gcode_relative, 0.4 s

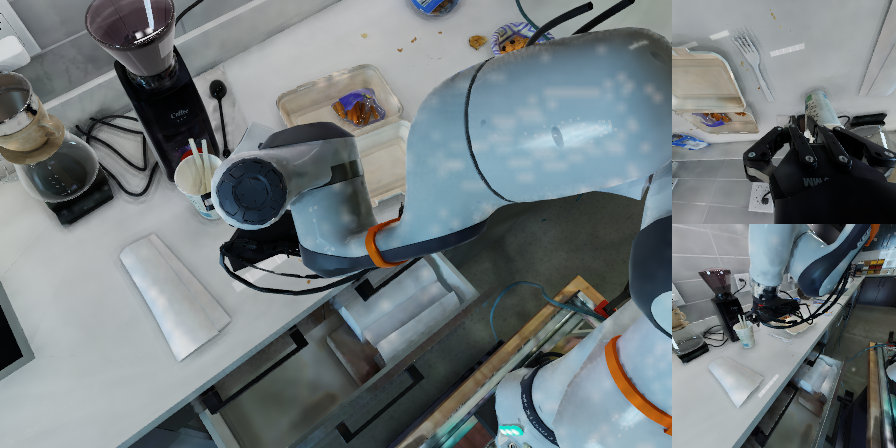R 574 177 127, 53 -17 -83, 27 96 -2, 22. Camera 149 327 836, 34 -29 -89, -63 -77 0

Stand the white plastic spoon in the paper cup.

G91 G1 X0.3 Y-46.8 Z-21.9 A3.7 B15.3 C4.1 S21.5
